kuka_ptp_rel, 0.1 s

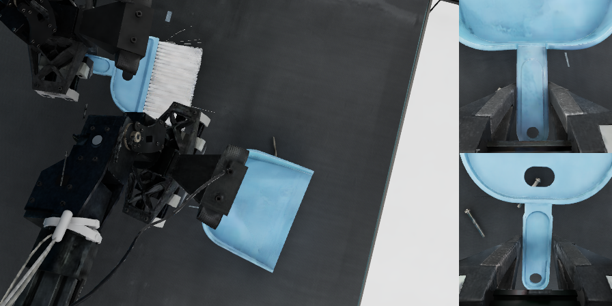R joints -25 9 23 3 60 -124, 146 -143 88, -4 0 -100, -11 99 1, 24. L joints 3 35 -14 -19 73 107, -35 -26 67, -31 4 -95, 13 99 0, 23. Camera -109 8 693, 5 -13 -99, -96 -27 -1

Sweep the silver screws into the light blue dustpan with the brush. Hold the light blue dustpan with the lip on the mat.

R: PTP_REL {A1 -0.78, A2 -1.79, A3 2.03, A4 -0.55, A5 -0.72, A6 3.21}
R: GRIP(0.0)
L: PTP_REL {A1 0.64, A2 -1.06, A3 1.85, A4 -0.33, A5 -1.85, A6 -2.72}
L: GRIP(0.0)
